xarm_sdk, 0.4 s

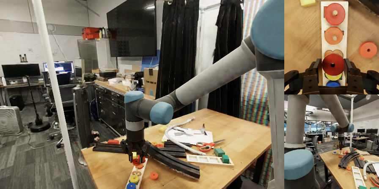R 472 204 86, 0 0 -100, -82 -57 0, 33. Camera 31 547 524, 73 -64 -25, -66 -75 -2
arm.set_servo_cartesian([472.4, 203.7, 85.7, -179.9, 0.0, -55.2])
arm.set_gripper_position(335)

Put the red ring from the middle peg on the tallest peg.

arm.set_servo_cartesian([513.7, 136.4, 96.2, -180.0, 0.1, -55.2])
arm.set_gripper_position(0)
